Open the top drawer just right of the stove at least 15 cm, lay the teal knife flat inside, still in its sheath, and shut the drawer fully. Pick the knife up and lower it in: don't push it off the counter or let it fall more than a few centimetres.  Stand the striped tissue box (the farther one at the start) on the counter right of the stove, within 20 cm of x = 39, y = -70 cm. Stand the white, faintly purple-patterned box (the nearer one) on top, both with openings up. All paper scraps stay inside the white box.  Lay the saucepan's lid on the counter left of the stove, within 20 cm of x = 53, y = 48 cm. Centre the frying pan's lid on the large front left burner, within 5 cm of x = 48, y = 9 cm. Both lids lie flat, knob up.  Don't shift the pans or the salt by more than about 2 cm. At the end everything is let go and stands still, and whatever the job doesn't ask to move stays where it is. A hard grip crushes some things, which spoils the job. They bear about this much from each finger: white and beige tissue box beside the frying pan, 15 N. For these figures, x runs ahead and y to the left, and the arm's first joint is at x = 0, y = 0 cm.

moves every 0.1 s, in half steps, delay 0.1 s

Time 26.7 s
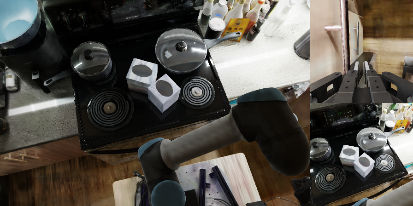C570 R635796334493595529524530408008

R468516625553500514500
R471514611546500512500
R474512596539500511500
R479510577529500508500
R483510560522498506500
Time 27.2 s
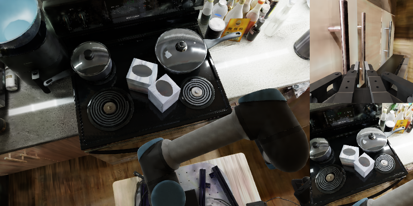C570 R631797352487584552521554418008

R485508549517498506500
R486508542515498505500
R489508537512500504500
R489508532512500504500
R492508524510500503500
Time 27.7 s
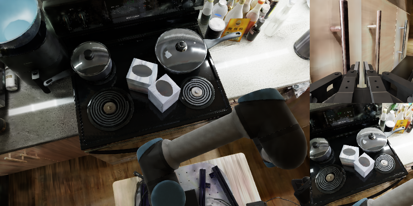C570 R629798359484579560520562424008

R494506517507500502500
R495506510
R496506506
R498506505
R498506505
